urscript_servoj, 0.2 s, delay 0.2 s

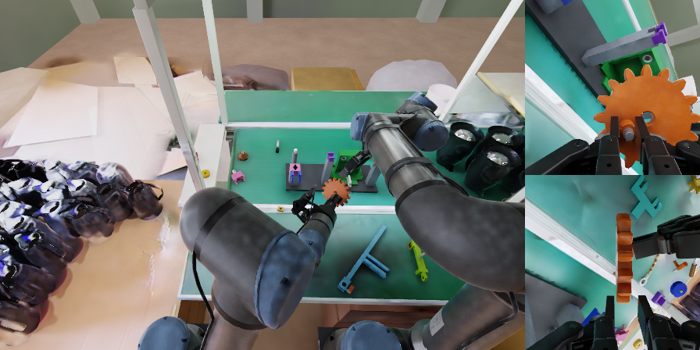R joints -94 -101 -96 -86 123 128, 504 -258 236, -15 55 -82, -64 58 51, 22. L joints -128 -117 -129 39 101 -78, 442 -220 164, 81 -39 -44, 24 -47 85, 16. Camera -85 -1 914, 65 2 -76, 3 -100 -1
servoj([-1.6412, -1.7614, -1.6718, -1.5049, 2.1400, 2.2394]) # right
rq_move(191) # right
servoj([-2.2399, -2.0371, -2.2579, 0.6774, 1.7697, -1.3579]) # left
rq_move(208) # left

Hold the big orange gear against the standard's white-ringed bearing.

servoj([-1.6304, -1.7591, -1.7032, -1.4679, 2.1429, 2.2528]) # right
rq_move(150) # right
rq_move(254) # left
